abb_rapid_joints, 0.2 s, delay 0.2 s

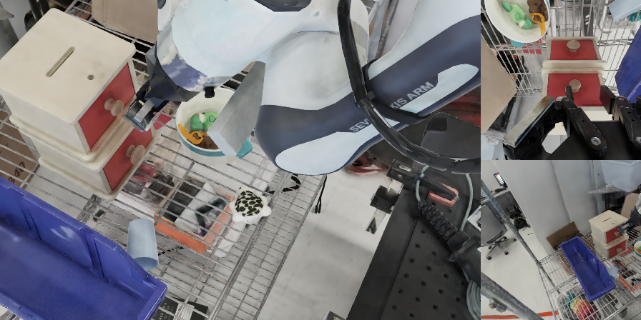R joints -1 22 3 -123 -25 176 25, 688 55 228, 52 1 -86, -2 100 0, 43. Camera 356 389 864, 25 -43 -87, -87 -49 0
MoveAbsJ [-1.3,22.3,3.4,-123.4,-25.1,176.0,24.5], vmax, fine, tool0;
g_MoveTo 43.0;

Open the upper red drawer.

MoveAbsJ [0.3,25.3,1.3,-120.6,-25.9,178.0,25.6], vmax, fine, tool0;
g_MoveTo 43.8;
